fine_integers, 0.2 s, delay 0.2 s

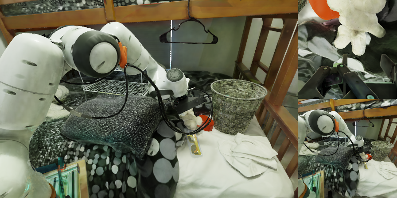R 726 273 181, 46 39 -80, -89 26 -39, 58. Camera 241 -357 669, 33 81 -48, 91 -41 -6
72570,27313,18139,-16056,19105,-10,5813

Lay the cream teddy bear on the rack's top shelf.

72995,28349,18205,-16283,18617,-251,5811
